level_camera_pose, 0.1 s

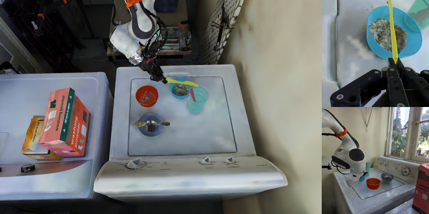R 20 888 613, 69 63 -34, -15 -34 -93, 6. Camera 958, 0 89 46, 100 0 0
R505722403569563466485466407006

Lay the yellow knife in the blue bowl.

R503720400568563463485463408000
